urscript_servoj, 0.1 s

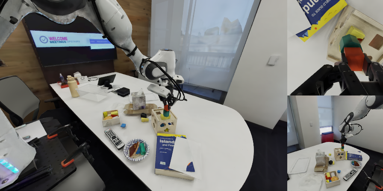R joints -18 44 -4 -94 8 147 -18, 673 -264 223, 15 -3 -99, 19 98 0, 29. Camera 114 -529 591, 70 57 -43, 63 -77 -1
servoj([-0.3122, 0.7619, -0.0763, -1.6468, 0.1478, 2.5630, -0.3158])
rq_move(172)

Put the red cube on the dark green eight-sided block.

servoj([-0.3119, 0.7509, -0.0769, -1.6592, 0.1461, 2.5595, -0.3184])
rq_move(254)
